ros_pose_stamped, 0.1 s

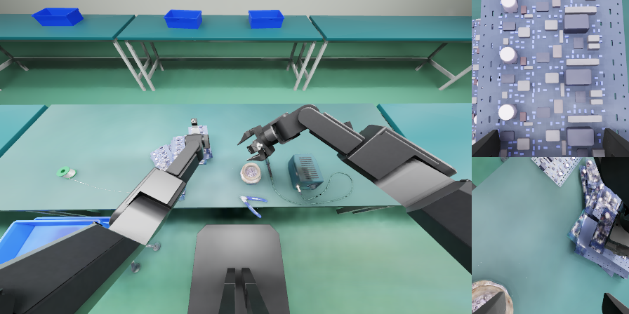R 492 -11 274, -4 69 -72, 72 52 46, 63. L 646 216 111, 54 17 -82, 19 -98 -9, 66. Base. Camera 220 26 702, 50 -1 -87, 0 -100 1
right_pose: {position: {x: 0.4919, y: -0.0109, z: 0.2737}, orientation: {x: -0.356, y: -0.857, z: -0.335, w: 0.161}}
right_gripper: {position: 0.0629}
left_pose: {position: {x: 0.6459, y: 0.2158, z: 0.1106}, orientation: {x: -0.951, y: -0.076, z: -0.291, w: 0.068}}
left_gripper: {position: 0.0664}
base: {forward: 0.0000, left: 0.0000, turn_left: 0.000}

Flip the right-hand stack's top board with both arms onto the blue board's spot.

right_pose: {position: {x: 0.4921, y: -0.0110, z: 0.2739}, orientation: {x: -0.356, y: -0.857, z: -0.336, w: 0.161}}
right_gripper: {position: 0.0637}
left_pose: {position: {x: 0.6352, y: 0.2071, z: 0.1213}, orientation: {x: -0.942, y: -0.034, z: -0.314, w: 0.117}}
left_gripper: {position: 0.0261}
base: {forward: -0.0001, left: 0.0000, turn_left: 0.000}
